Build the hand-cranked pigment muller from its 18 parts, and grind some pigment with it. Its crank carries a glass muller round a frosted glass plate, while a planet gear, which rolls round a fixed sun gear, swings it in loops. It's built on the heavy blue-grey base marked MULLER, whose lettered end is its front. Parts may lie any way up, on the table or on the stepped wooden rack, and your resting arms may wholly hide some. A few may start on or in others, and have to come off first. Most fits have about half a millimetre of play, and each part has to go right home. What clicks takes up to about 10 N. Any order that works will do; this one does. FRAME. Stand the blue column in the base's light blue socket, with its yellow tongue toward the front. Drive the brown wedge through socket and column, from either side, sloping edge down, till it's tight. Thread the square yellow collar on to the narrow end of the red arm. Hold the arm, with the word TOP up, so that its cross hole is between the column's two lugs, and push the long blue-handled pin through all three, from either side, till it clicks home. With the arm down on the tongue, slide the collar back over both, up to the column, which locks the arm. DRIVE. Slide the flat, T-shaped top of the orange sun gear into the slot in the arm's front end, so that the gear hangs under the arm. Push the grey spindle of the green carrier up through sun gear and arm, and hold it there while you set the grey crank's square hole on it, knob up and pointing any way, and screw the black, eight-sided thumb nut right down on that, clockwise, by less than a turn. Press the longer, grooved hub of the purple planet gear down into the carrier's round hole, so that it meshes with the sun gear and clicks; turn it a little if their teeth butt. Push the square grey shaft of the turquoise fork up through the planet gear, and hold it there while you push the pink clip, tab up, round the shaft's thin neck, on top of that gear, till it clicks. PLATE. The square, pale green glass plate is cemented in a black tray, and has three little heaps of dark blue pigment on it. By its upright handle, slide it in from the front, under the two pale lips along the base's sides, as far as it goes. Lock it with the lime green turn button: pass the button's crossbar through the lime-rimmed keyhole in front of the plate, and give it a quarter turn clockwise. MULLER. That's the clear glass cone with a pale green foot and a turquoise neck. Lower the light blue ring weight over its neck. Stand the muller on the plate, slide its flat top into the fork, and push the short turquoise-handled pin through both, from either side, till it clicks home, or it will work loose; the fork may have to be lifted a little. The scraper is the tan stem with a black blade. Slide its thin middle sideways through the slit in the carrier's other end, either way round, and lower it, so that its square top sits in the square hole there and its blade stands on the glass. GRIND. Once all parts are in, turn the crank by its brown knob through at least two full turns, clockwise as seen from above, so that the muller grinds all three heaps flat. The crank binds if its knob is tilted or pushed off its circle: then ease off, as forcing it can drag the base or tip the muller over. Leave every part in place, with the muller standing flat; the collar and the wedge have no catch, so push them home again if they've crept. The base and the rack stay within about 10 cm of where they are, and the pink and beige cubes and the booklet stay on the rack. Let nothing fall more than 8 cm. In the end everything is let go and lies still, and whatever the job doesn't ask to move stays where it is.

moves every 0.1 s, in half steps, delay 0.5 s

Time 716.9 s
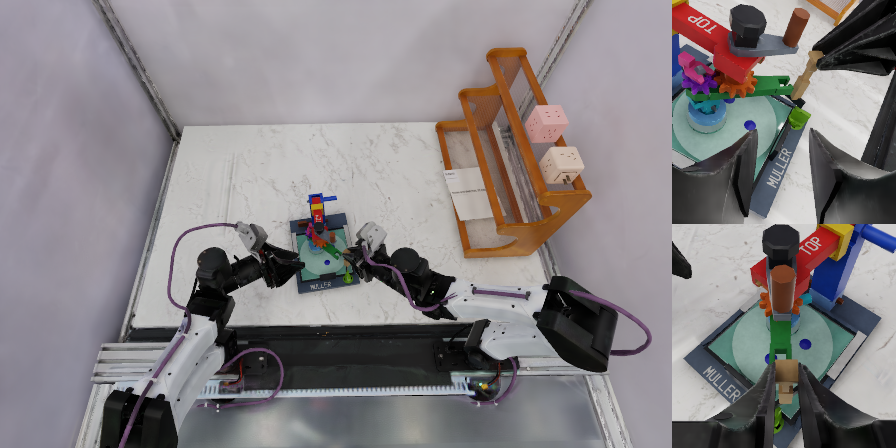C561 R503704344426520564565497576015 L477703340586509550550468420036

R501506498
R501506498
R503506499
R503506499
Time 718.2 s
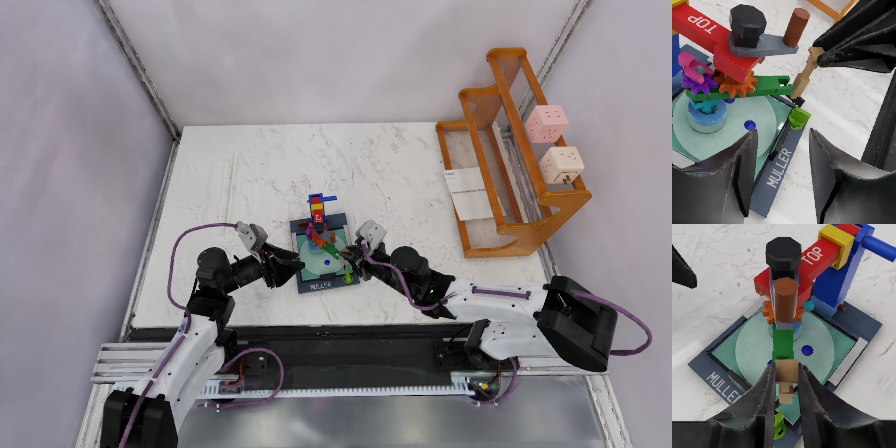C561 R503703344425520563564498576015 L477703340586509550550468420036

R493520503
R493516503502500504490
R494512501504500505490
R494512501504500505490
R497520501
R501524498
R505520496
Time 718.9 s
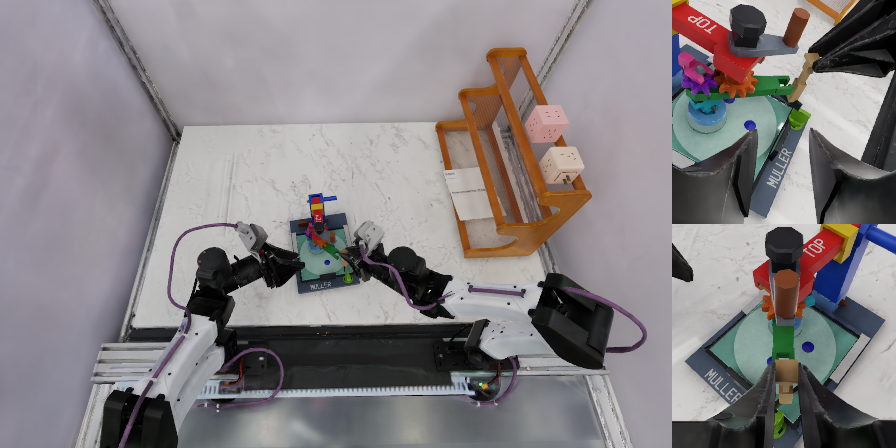C561 R502706345426522563564498576015 L477703340586509550550468420036

R505512496
R505506496
R505508496
R505508496
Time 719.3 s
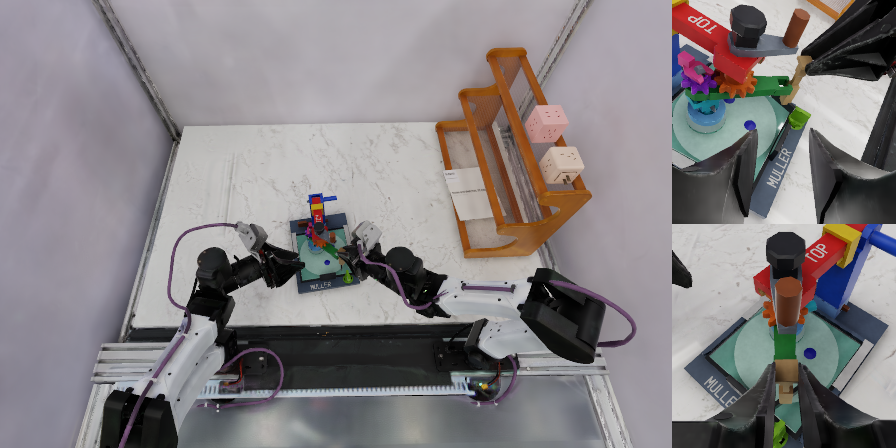C561 R500707346426521563565498576015 L477703340586509550550468420036

R505508496
R502506497
R501504498
hold
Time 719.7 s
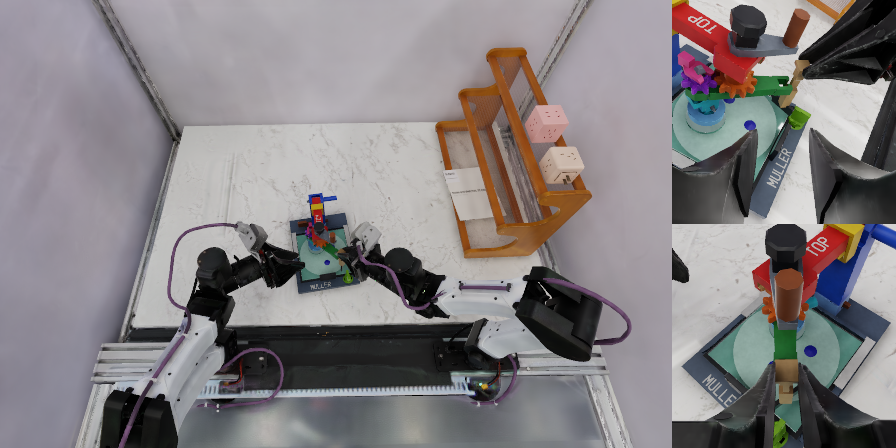C561 R501708345425520564565498576015 L477703340586509550550468420036

R501504498
R501504498
R501504498
hold
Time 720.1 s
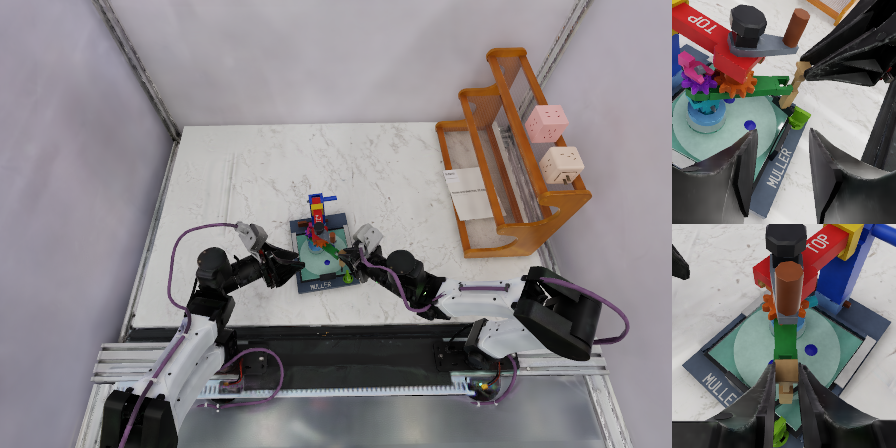C561 R501708345425519563564498577015 L477703340586509550550468420036

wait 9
R502504501
R502506504
R501504506
R498504506
R497500508
R496496509
R494490513
R490488515
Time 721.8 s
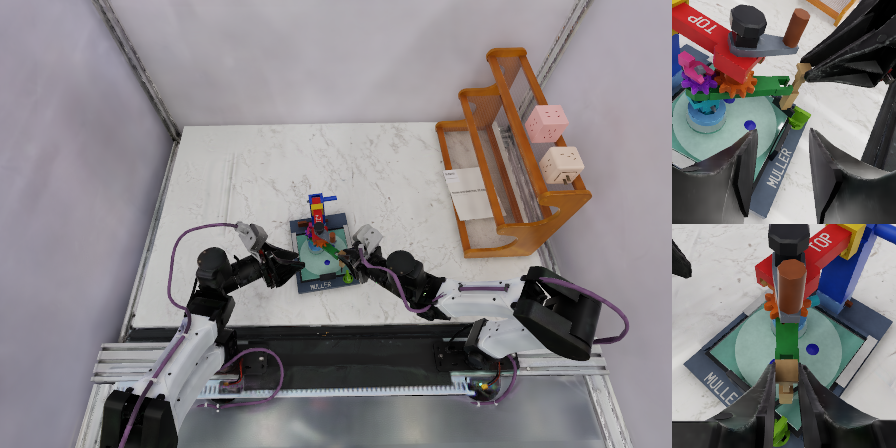C561 R501709345425520563564498577015 L477703340586509550550468420036

R487486518
R484480520504502505490
R480472522504502508490
R477470523504502508490
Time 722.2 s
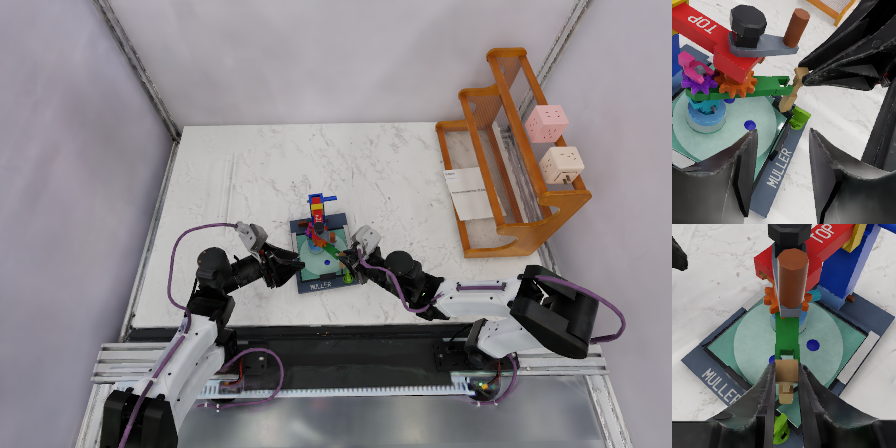C561 R501710345425521563564498577015 L477703340586509550550468420036

R480470522504502508490
R500500500500500500490
hold
hold
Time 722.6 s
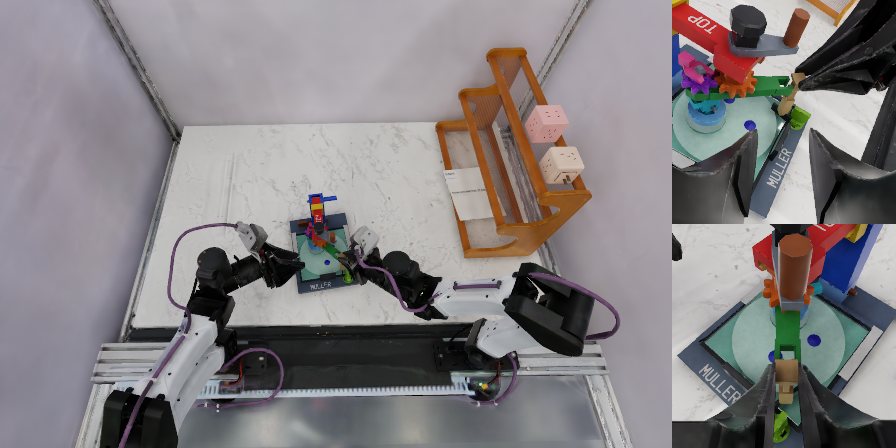C561 R500712345426523563564498577015 L477703340586509550550468420036

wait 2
R504494501503502507490
R511490498506504512490
R508484498505504511490
R506478499504504508490
R501474503501504506490
R501472503501504506490
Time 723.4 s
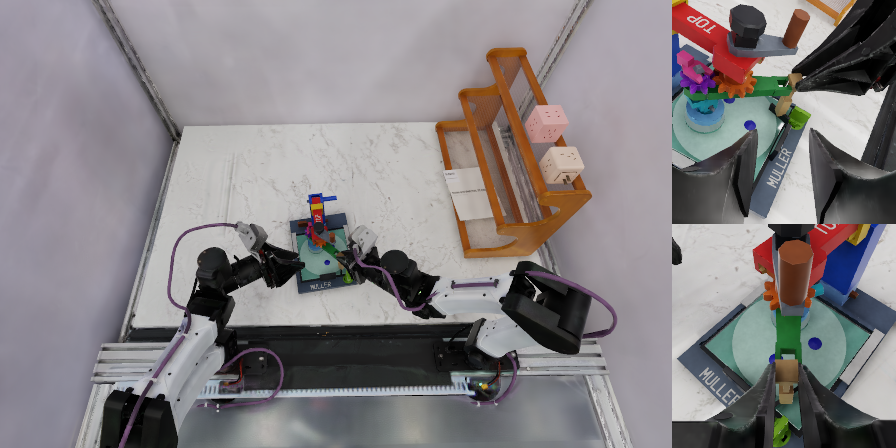C561 R500712345426523563564498577015 L477703340586509550550468420036

R498474503501504506490
R495474507501504506490
R495476507503504507490
R494474505503502507490
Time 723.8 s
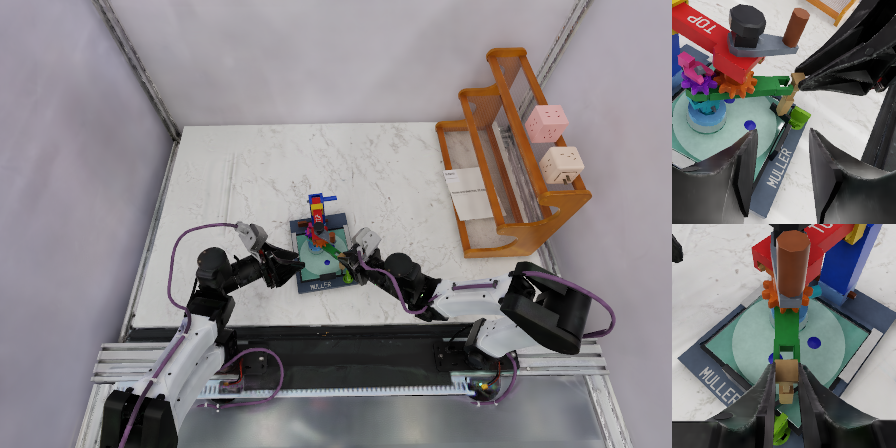C561 R501712345425520563564498576015 L477703340586509550550468420036

R493472507504502508490
R493472507504502508490
R493472507504502508490
R493472507503502507490
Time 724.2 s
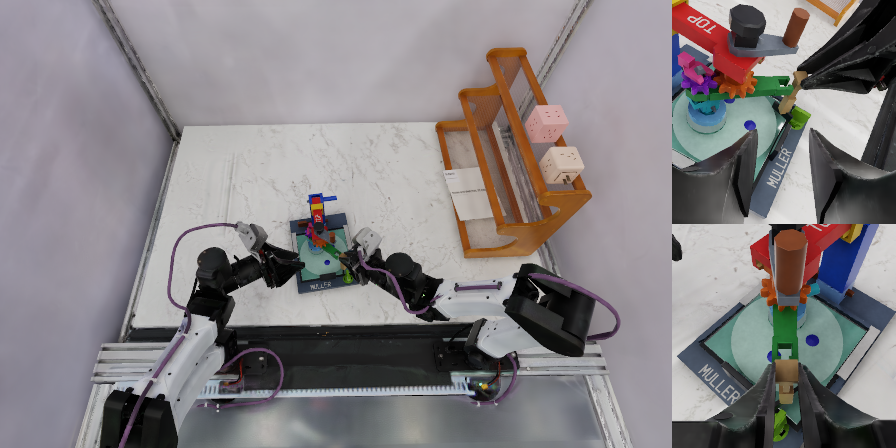C561 R502712345426522563565498576015 L477703340586509550550468420036

R492474504503502507490
R493482503
R497496501
R500506500
R500506500
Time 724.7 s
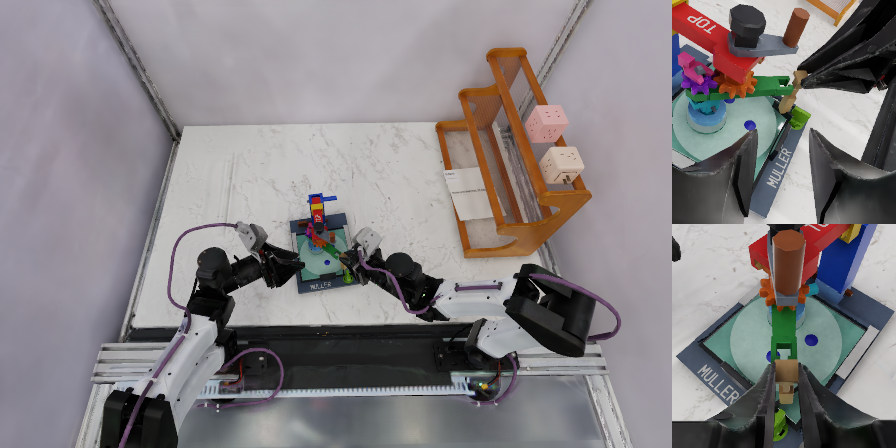C561 R501711345426520564565498576015 L477703340586509550550468420036

R500506500
R500506500
R500506500
R500506500
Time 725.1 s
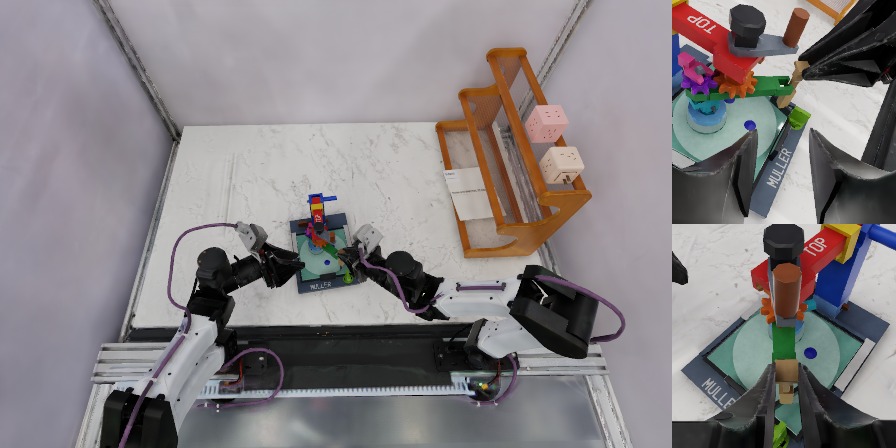C561 R501708345426518565566499575015 L477703340586509550550468420036

R500506500
R500506500
R500504500
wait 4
R501500503
R498500503
R497500505
R494500505
R493498507
R492496509
R492496509
R494496505
R498496503
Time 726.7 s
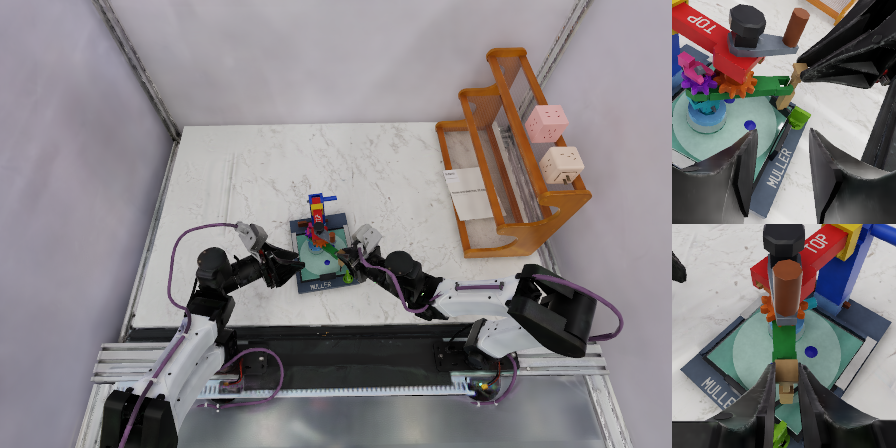C561 R500709346426519565566499575015 L477703340586509550550468420036

R498494503
R499494502
R501494503
R501496503
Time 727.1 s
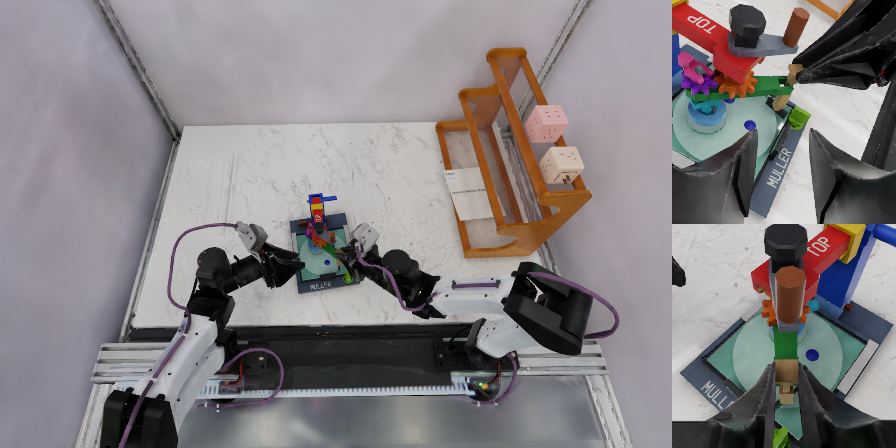C561 R499709346426519565566499575015 L477703340586509550550468420036

R501496503
R501496503
R499496502
R499496502
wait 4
R498500503
R495500507
R492500509
R492500509
R494502505
R496502502
R499506502
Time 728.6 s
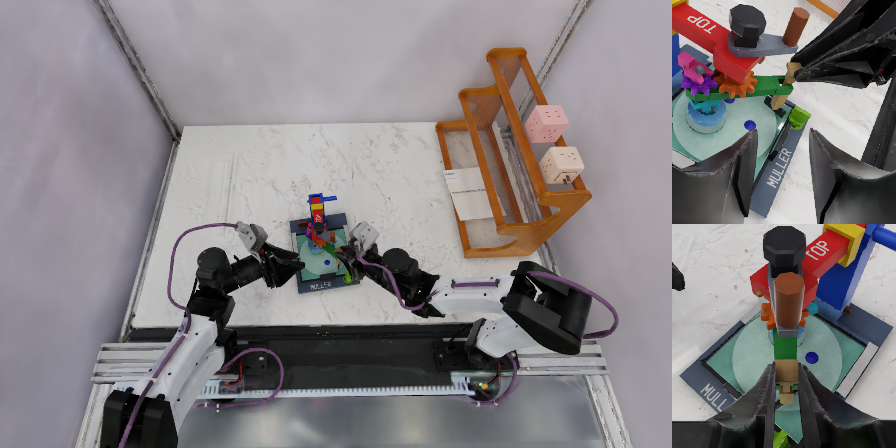C561 R499708347426518565566499575015 L477703340586509550550468420036

R497510501
R498512499
R500514500
R501516498
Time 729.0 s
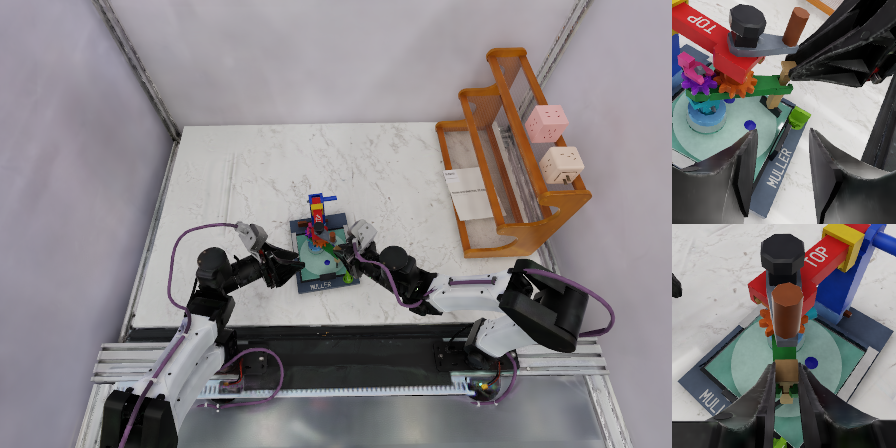C561 R498709348426519565566499575015 L477703340586509550550468420036

R501520498
R500500500
R500500500
R501496498
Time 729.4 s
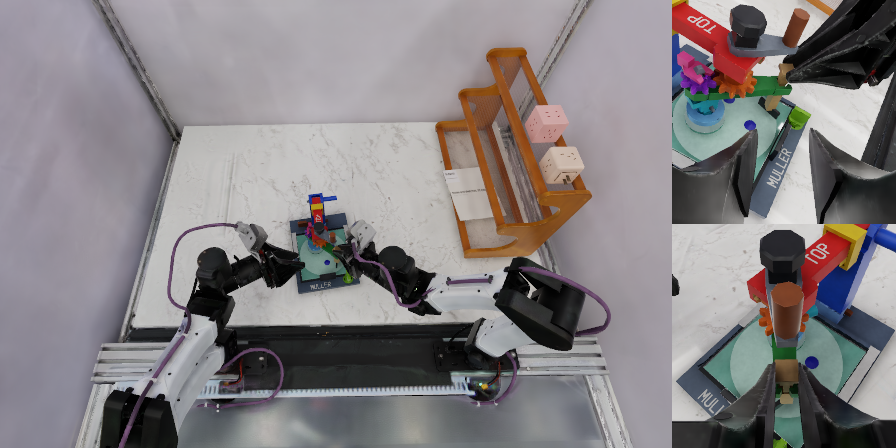C561 R497710348426519565566499575015 L477703340586509550550468420036

R504496498
R505496496
R506496495
R506496495
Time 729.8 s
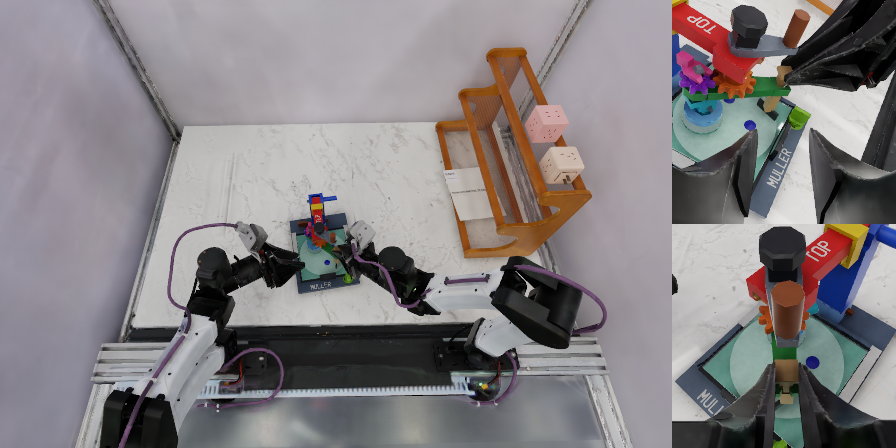C561 R497710348426519565566499575015 L477703340586509550550468420036

R506502492498498499490
R506506487498498496490
R506510485
R505512486
R505514489
R507516490
R507518490
R507522490
R507526490
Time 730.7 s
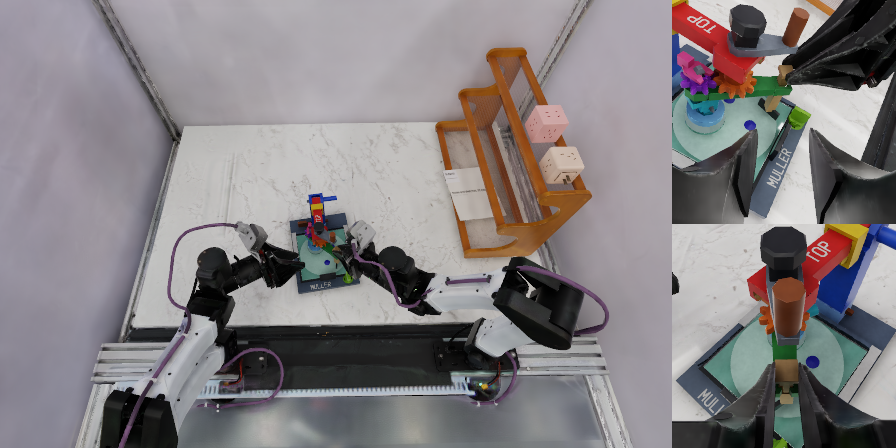C561 R497710348426519564566499576015 L477703340586509550550468420036

R507526490
R507526490
R508524488
R508524488
R508524488
R508524488
R507522490
R507522490496498495490
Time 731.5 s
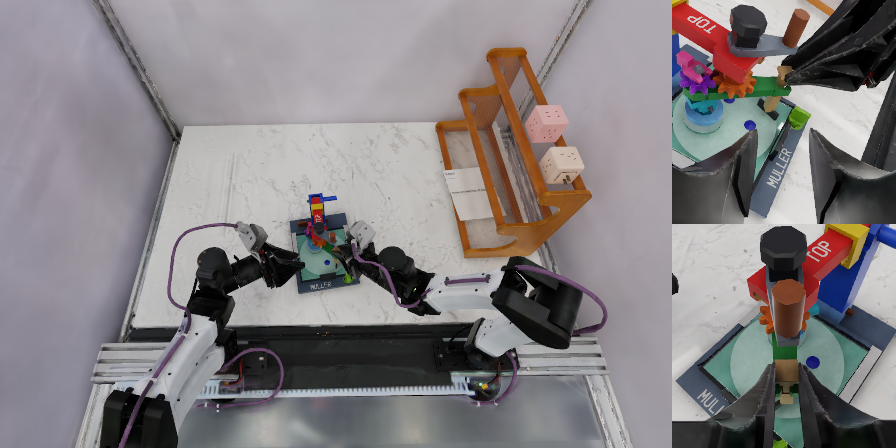C561 R497710348426519565566499576015 L477703340586509550550468420036

R503512492
R503510492
R502510494
R503510495
R504510498
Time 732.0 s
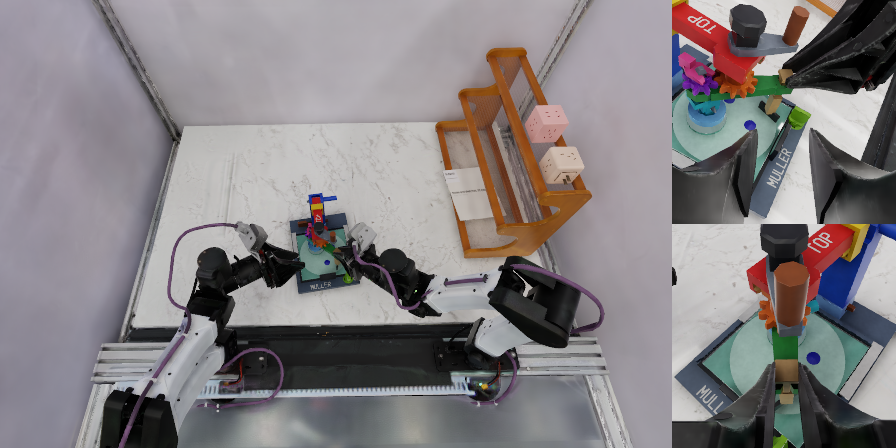C561 R498712348426519564565499576015 L477703340586509550550468420036

R504510498
R504508498
R504508498
R504508498
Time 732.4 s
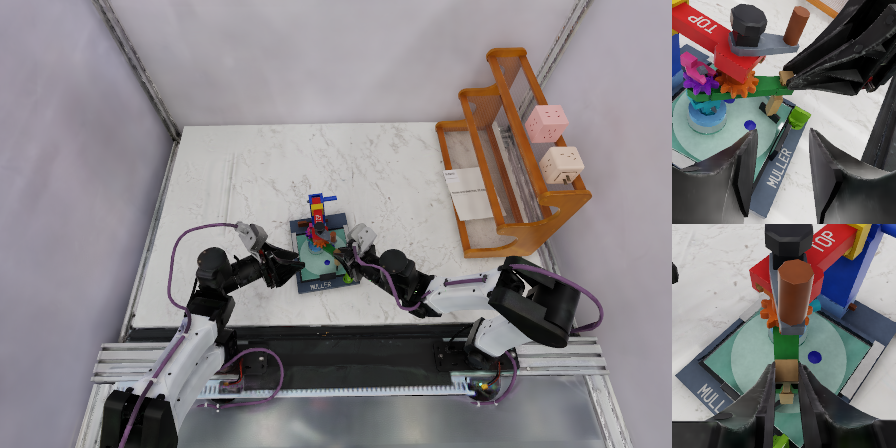C561 R498712347426519564565499576015 L477703340586509550550468420036

R504508498
R504506498
R503506499
R503506499
R501504498
R501504498
R501504498
R501504498
R500504500
R501500498
R504496498
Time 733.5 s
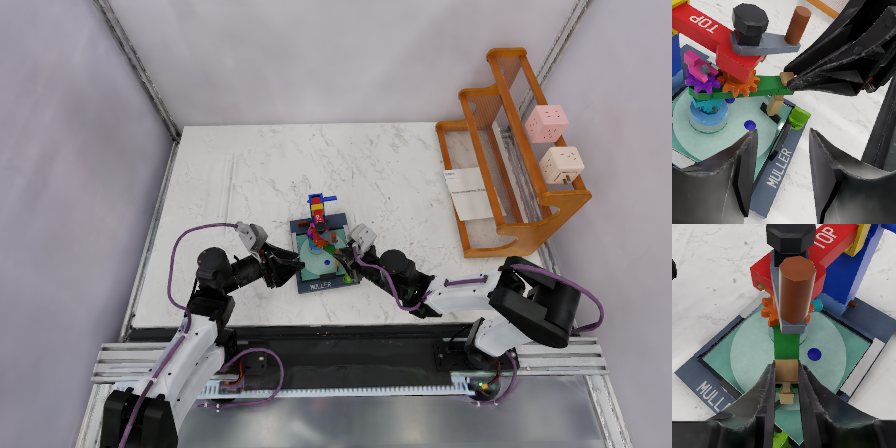C561 R498712347426520564565499576015 L477703340586509550550468420036

R504496498500500500514
R501498498500500500514
R498498499502498501513
R493486503504500505500
R487466508508500513500
R483458510509502516500
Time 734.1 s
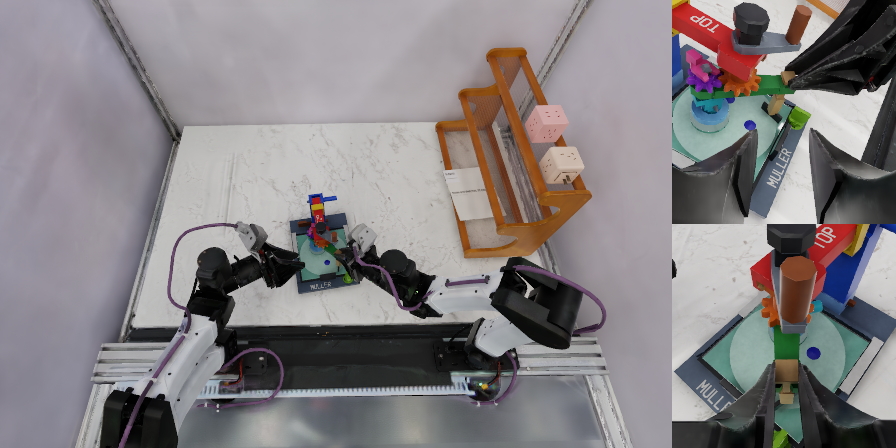C561 R499712347426520564566499575015 L477703340586509550550468420036

R483456510509502516500
R485458511509502516500
R485460511509500516500
R486464510508500513500
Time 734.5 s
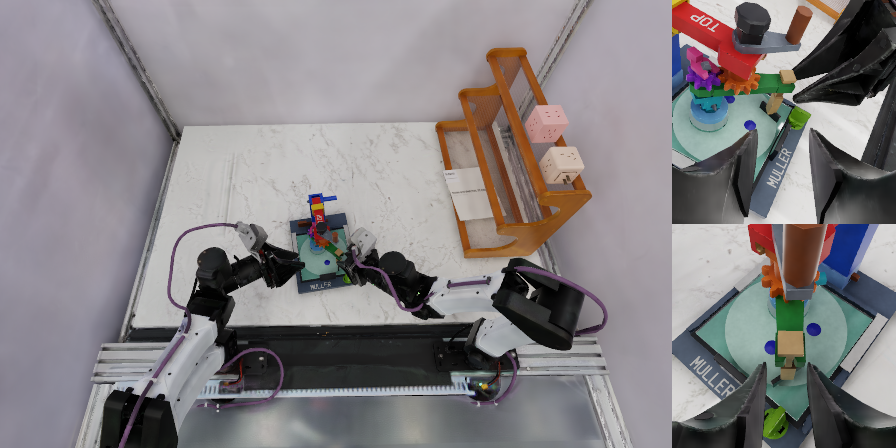C561 R501717345427528563565498576027 L477703340586509550550468420036

R490474508506500509500
R494484508
R497490505
R498496503
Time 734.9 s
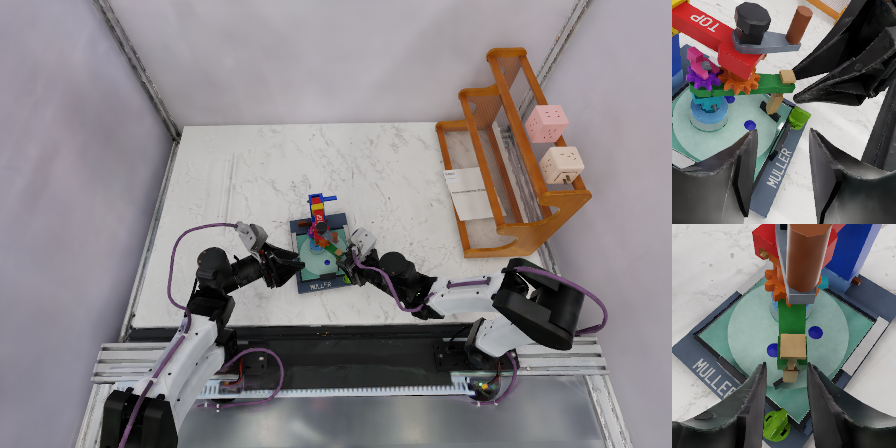C561 R500715346426524563565498576027 L477703340586509550550468420036

hold
R503506502
R503506502
R502506501
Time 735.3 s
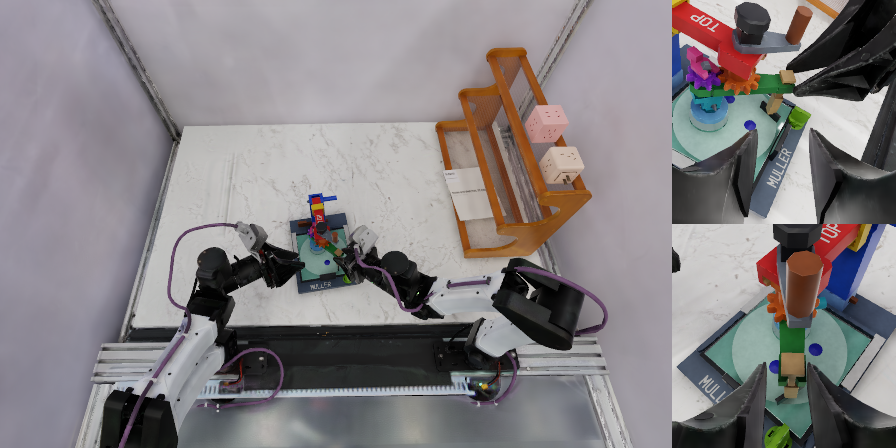C561 R499712346425519564565499576027 L477703340586509550550468420036

R501506498
R501506498
R503506499
R502506501
R501506498
R501506498
R501504498
R502504501
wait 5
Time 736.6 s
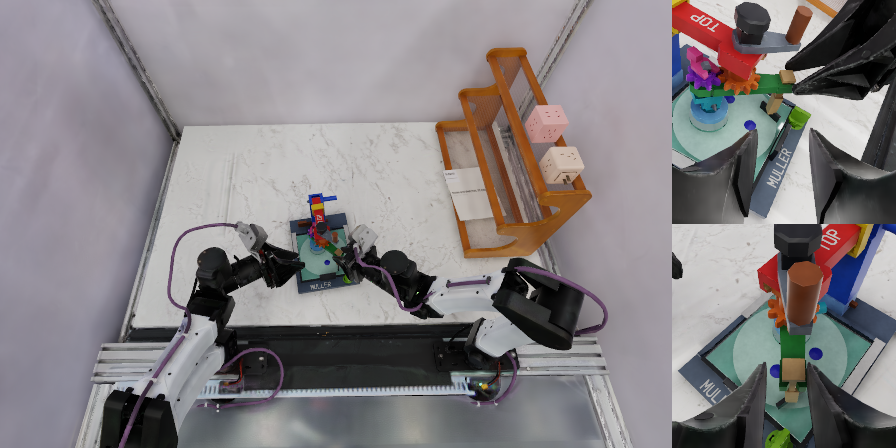C561 R498712346425519564565499576027 L477703340586509550550468420036

R507488493 L484500501500500500539
R516474487 L468500500500500500539
R524454483496500495508 L457500499500500500528
R531436483493502493508 L458500490
R528436491484502481506 L480500484499512502500
R528450498476502468500 L496498481499514502500
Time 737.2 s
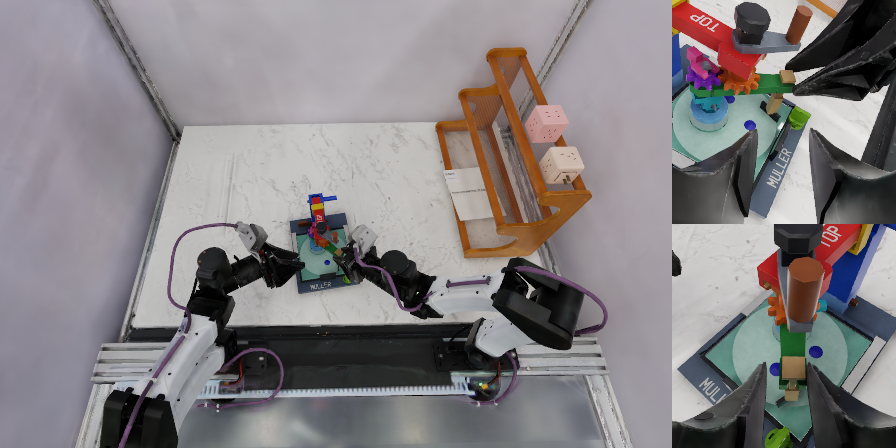C561 R499712346425520564565499576027 L476703340586509551550468420047

R526472501463502455500 L508496481500514500500
R532494500457502446500 L509492487500510500500
R528510495452500443500 L506490492503508499500
R521524490451498441500 L505490493503506499500
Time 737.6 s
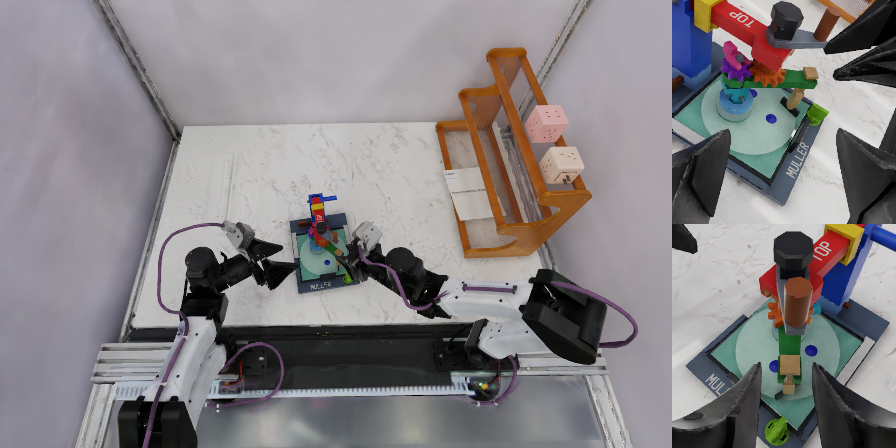C561 R501701345425520563565499576035 L468703342583509556555468423075

R517538490449496443500 L503490495
R516538487453494448500 L502492497
R521536483465496463500 L501494498
R520528482470496469500
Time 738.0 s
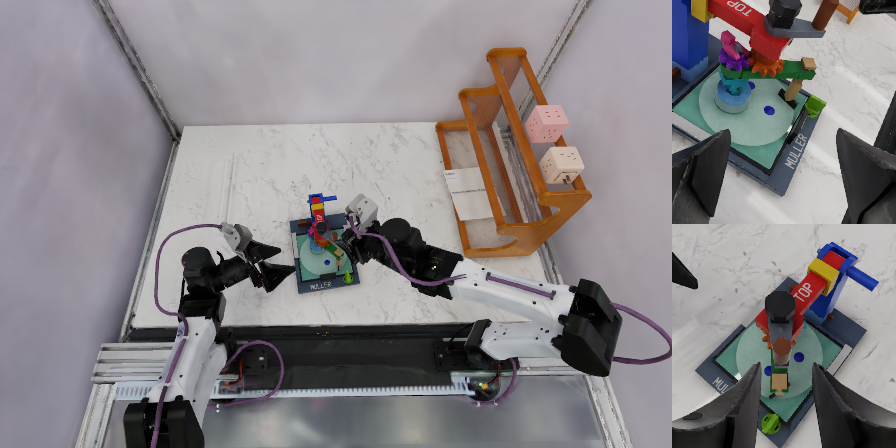C561 R501688348431538561565497576035 L468704341584510553553467422075

R517522483475496473500
R506510492477496477500
R502506497479496478500
R505510496479496478500
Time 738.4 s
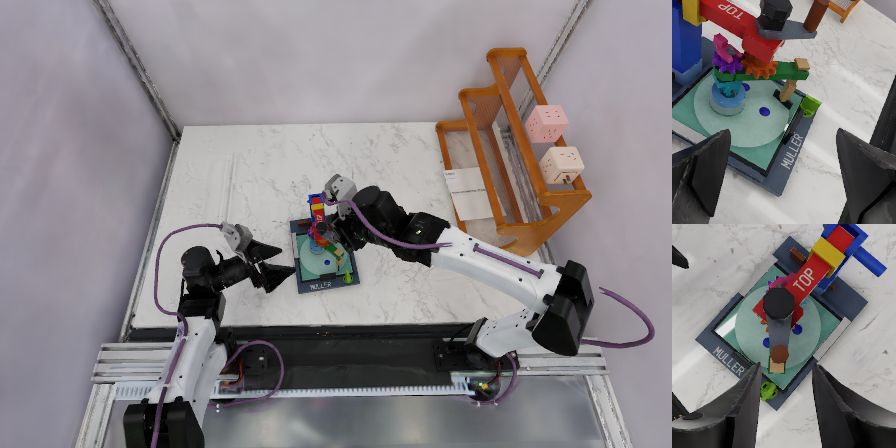C561 R499689350441563550563497578035 L469703340586509551551468420075

R506510495480498479500
R510510492483498483500
R514510490487498486500
R517508490491498492500
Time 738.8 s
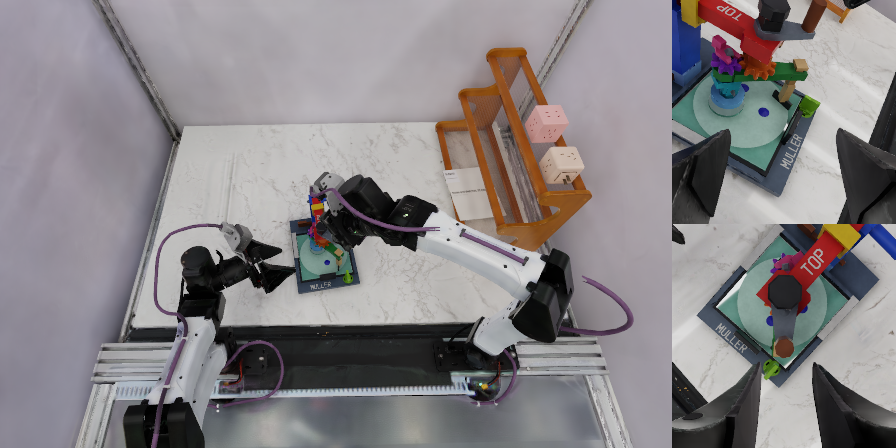C561 R498690349447574542561499579035 L469703340586509551551468420075

R515506493495500494500
R511504495
R509504497
R507502497
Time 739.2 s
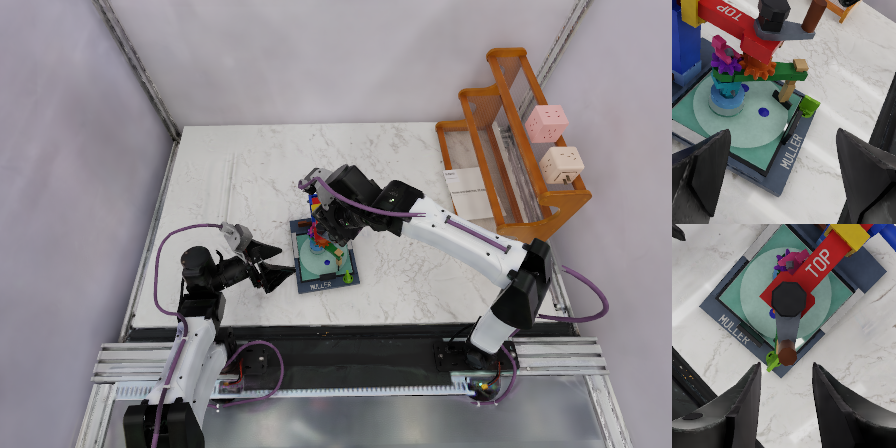C561 R497690350452580536560500580035 L469703340586509551551468420075

R504500501
hold
hold
hold
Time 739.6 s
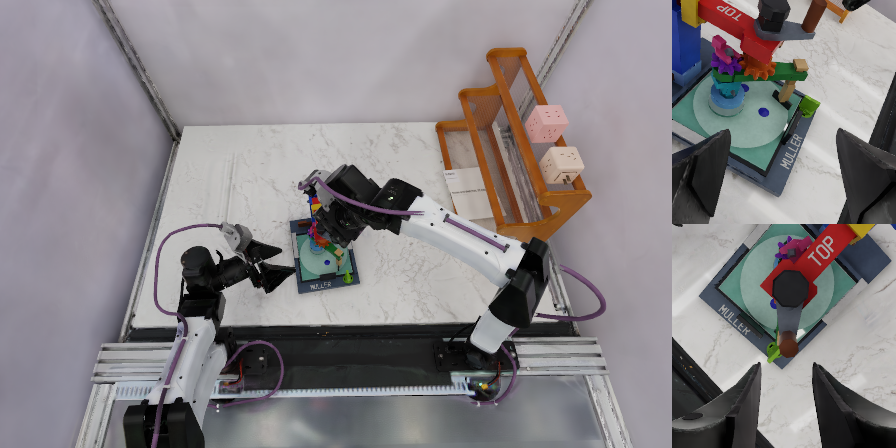C561 R498691349454582534560500580035 L469703340586509551551468420075

hold
R495510504
R492520504
R491526506
